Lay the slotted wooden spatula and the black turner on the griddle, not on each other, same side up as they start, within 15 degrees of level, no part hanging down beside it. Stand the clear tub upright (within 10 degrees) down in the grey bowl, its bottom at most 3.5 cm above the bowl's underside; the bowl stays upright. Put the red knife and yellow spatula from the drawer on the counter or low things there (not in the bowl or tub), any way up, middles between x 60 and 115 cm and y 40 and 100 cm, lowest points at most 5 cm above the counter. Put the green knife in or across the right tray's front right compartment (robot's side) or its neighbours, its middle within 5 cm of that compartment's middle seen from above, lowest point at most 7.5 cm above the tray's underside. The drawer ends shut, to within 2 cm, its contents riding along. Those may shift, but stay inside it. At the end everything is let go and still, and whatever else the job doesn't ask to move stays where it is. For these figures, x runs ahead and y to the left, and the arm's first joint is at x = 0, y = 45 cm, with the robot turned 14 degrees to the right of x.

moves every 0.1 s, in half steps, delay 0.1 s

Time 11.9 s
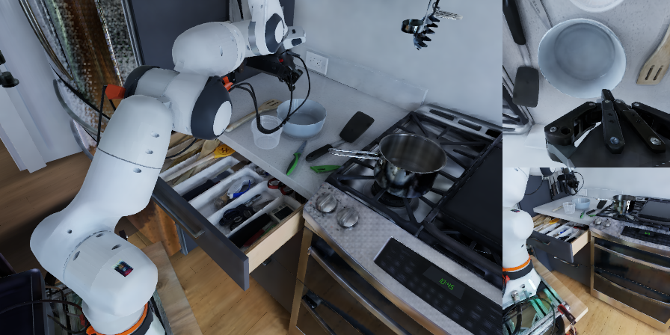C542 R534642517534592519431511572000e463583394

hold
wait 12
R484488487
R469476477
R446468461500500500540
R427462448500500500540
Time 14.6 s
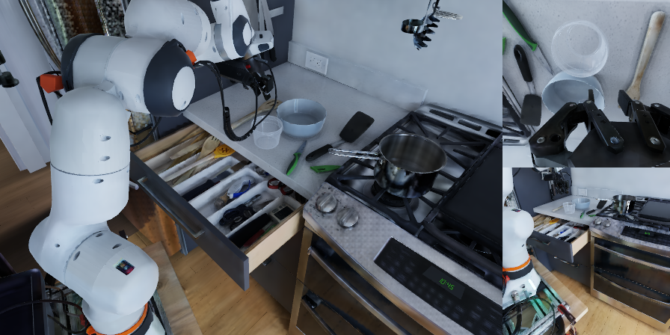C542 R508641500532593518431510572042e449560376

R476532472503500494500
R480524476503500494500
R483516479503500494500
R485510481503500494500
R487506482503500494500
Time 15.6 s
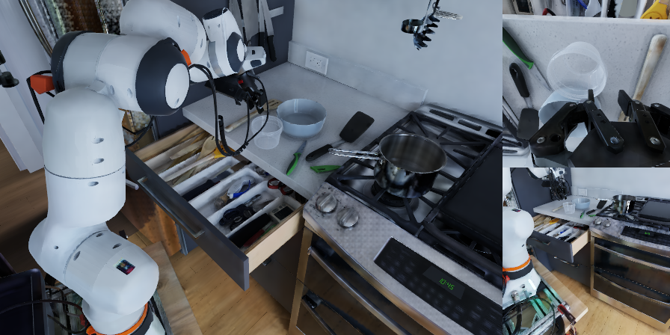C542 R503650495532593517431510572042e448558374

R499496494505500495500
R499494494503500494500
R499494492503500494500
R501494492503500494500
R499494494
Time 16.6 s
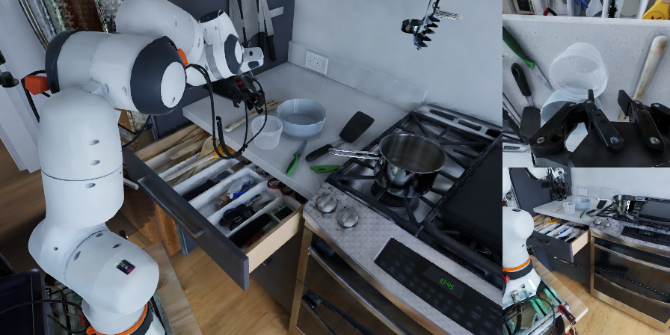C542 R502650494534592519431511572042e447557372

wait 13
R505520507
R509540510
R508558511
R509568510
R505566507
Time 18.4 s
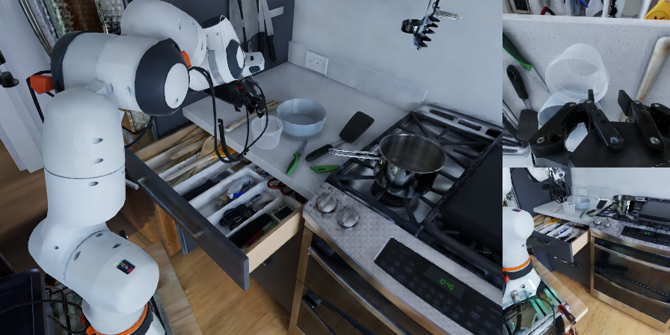C542 R503655495534592519431511571042e448558374

R503558505
R500536500
R500518498
R499504496500502500460
R499498496500502500460
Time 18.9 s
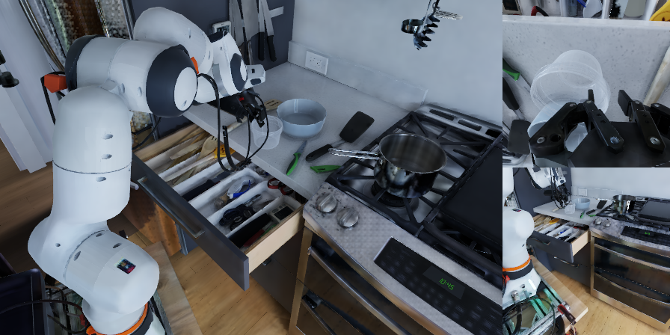C542 R504664496533592519431511571040e450561378

R499496496500502500460
R499496496500502500470
R501496494500500500479
R501496494500500500488
R499496494500500500495
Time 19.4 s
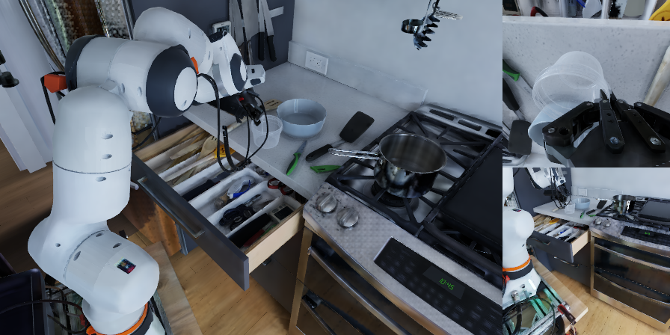C542 R504664496533592519431510572005e450561378

R499498496500500500495
R499498496500500500495
R499498496
R499498496
R499498496
hold
R491482494
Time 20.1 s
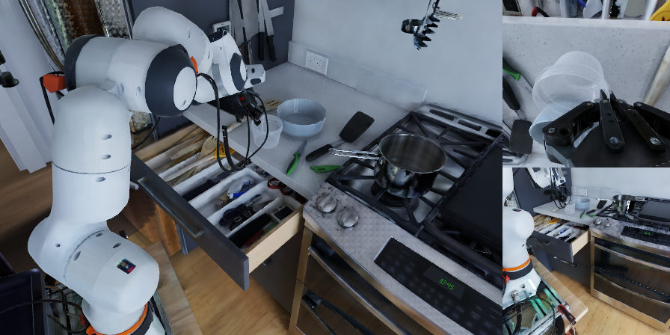C542 R504664496534592519431510572005e450561377

R481462493
R484428497
R488400498
R505390509
R522390524
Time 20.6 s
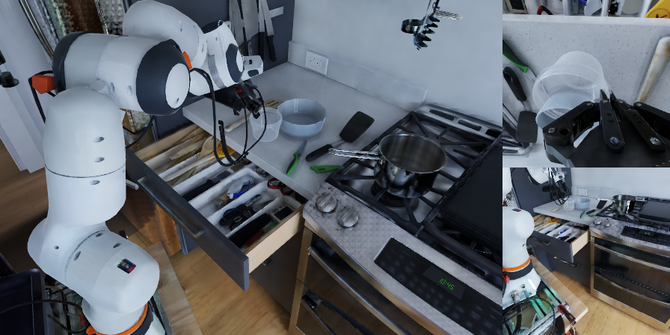C542 R503654495535591520432511573005e448558374

R540412541
R552434553497496506495
R567462562497496506495
R578484569497496506495
R579498572497496508495
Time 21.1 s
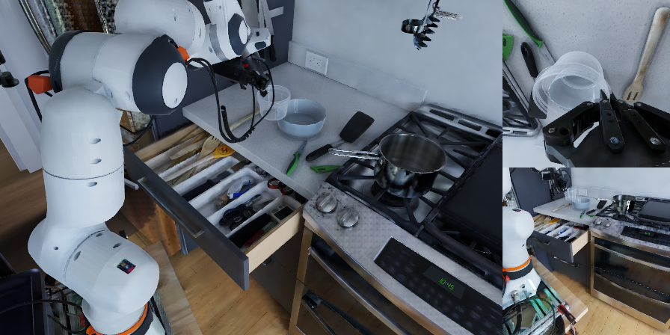C542 R510637499537591520433511573005e448558374

R583512576497496508495
R581518576497496508495
R575522573497496508495
R560522565497496508495
R550522557499496508495
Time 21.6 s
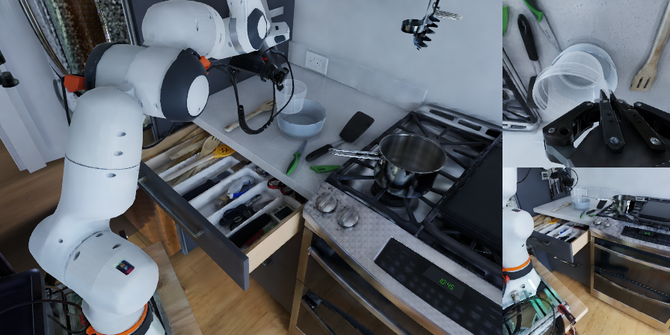C542 R524637507537591519433512573005e455567383

R541520549499496508495
R536520542499496508495
R530518537499496506495
R527518535499496506495
R523518530499496506495
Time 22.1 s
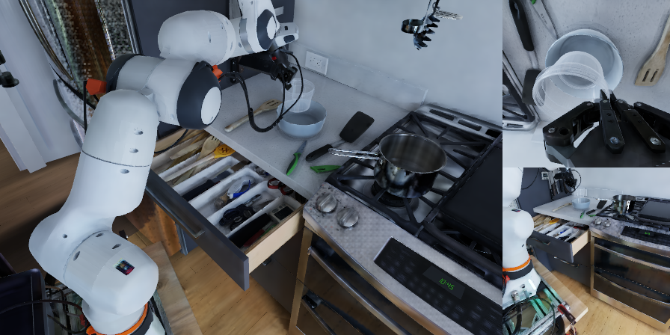C542 R530639513537591518433512573005e459575390

R516516525499496508495
R515518523499496508495
R515520521499496508495
R515520521499496506495
R511518518499496506495
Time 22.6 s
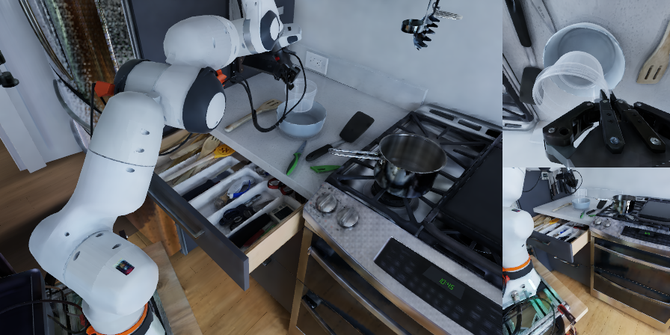C542 R533640515537591518433512573005e460579392

R510516516499496506495
R506512513499496506495
R506510513499496506495
R504510511499496506495
R504512511499496506495
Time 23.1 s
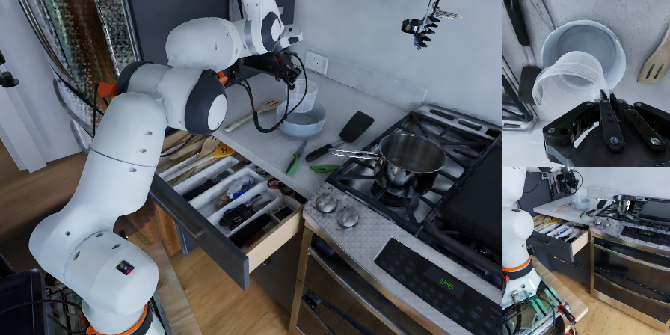C542 R533641515537591518433512573005e461580393

R504508511499496506495
R506500511
R507490509
R505486507
R499488504
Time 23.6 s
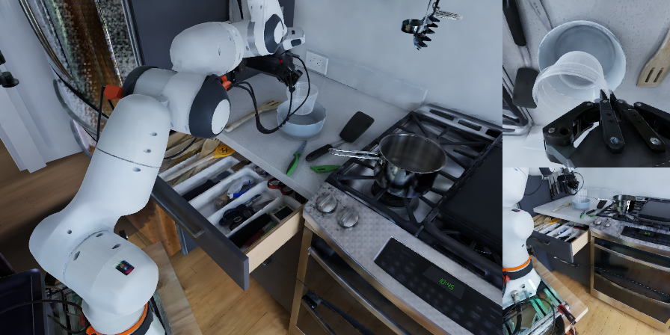C542 R534643516534592518431511572005e462583395

R498494502
R496500499
R496504499
R496504497
R498502498
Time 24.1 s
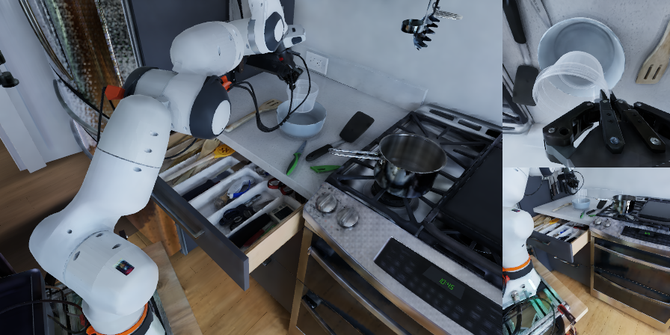C542 R534642517534592518431511572005e462584395

hold
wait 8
R502520500
R506540501
R506562503
R507570507
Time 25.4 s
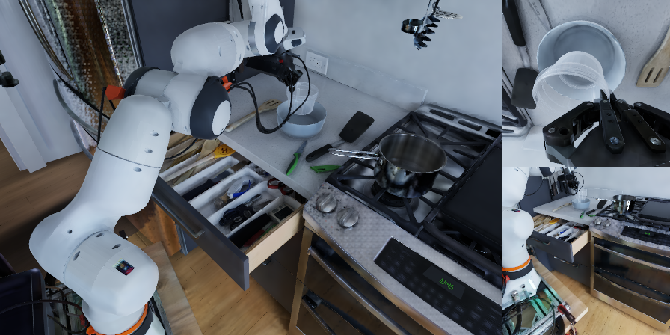C542 R534645516533593517431511571005e462584395

R509568510
R509558508505502497495
R509542508505502495495
R509532506505502495495
R510524504503504494495
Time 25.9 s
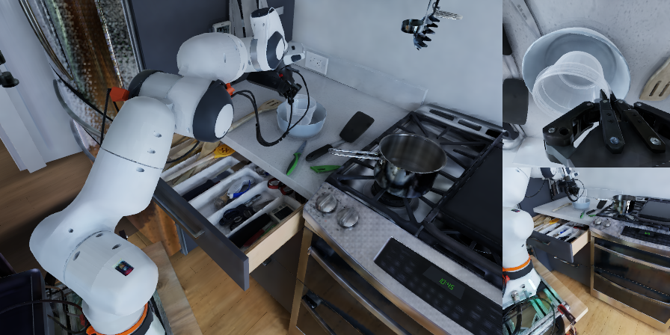C542 R534656517531593518430510571005e463586396

R510520504503504494495
R511518506503504494495
R511520506503502494495
R511520506503502494495
R511518506503502494495
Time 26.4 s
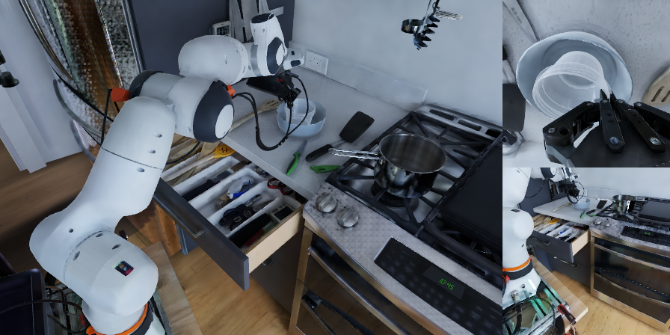C542 R533660517531593518430510571005e464586396

R513512506503502494495
R513506506503502492495
R513502506503502492522
R511500506503502492522
R511500506503504494521
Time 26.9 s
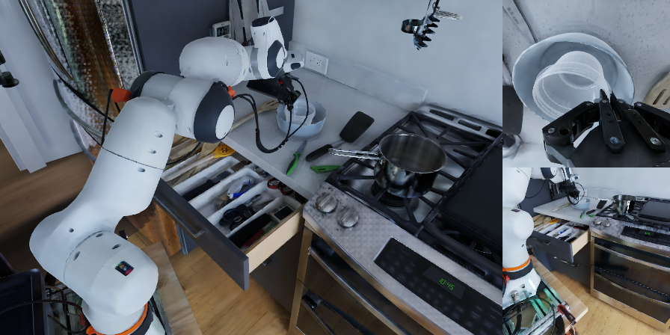C542 R534662517531593518430510571005e464587396

R511500506503504494513
R509502506503502494500
R505502505
R502502502
R498502502
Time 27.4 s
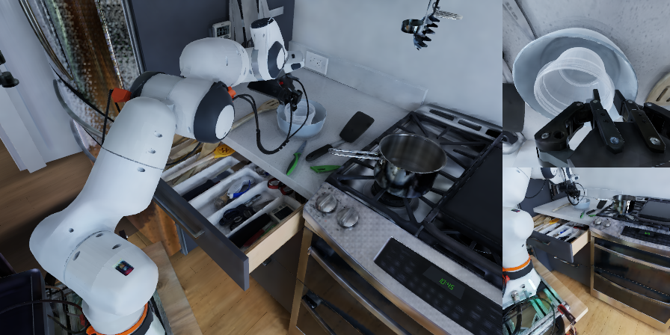C542 R535662517533592519431510572027e464587396

hold
hold
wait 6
R500476500
R500452500
R509434481502502498500
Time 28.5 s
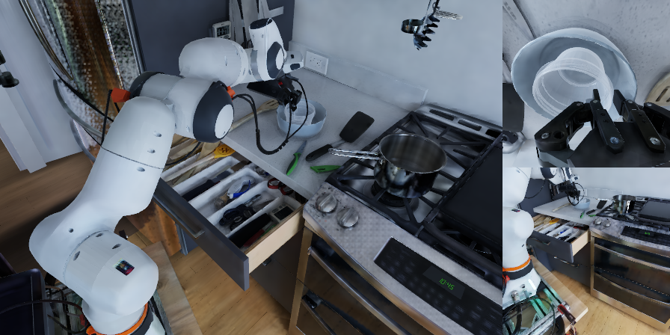C542 R535662518534592519431510572027e463586396

R518422462504502499500
R527432435504502499500
R532446414506502499500
R534464400508502499525
R532476394508502499525
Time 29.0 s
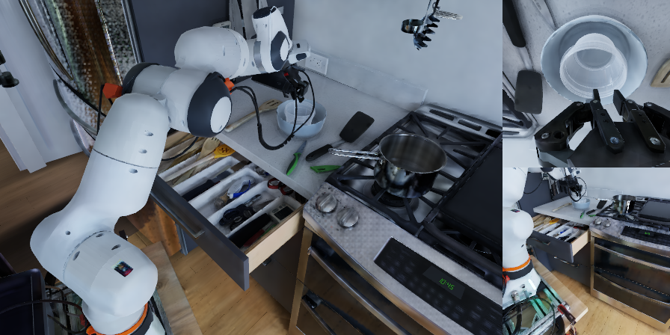C542 R541650512538590523433509574028e463579391

R526484393508500499523
R522490392508500499514
R522494392508500499505
R521498394508498501500
R523508396508498501500
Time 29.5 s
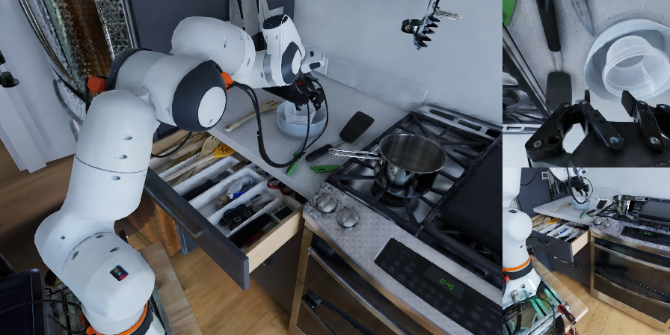C542 R551648496542587528436506577052e463568380

R522516400508498501500
R522524404508498499500
R517536418508498499500
R513542431508498499500
R509542445506498501500
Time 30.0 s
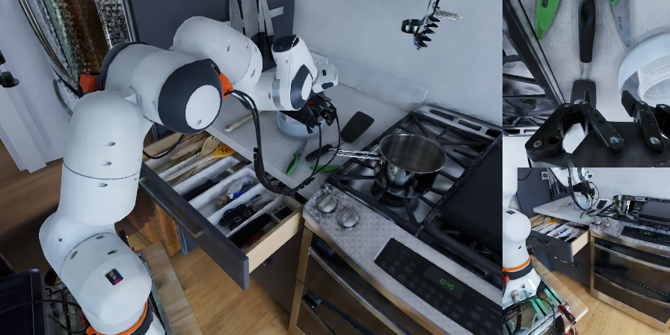C542 R558652480544584532437503578052e463563372

R505536456506498501500
R503526466
R502520476504498501500
R503516482
R502516488
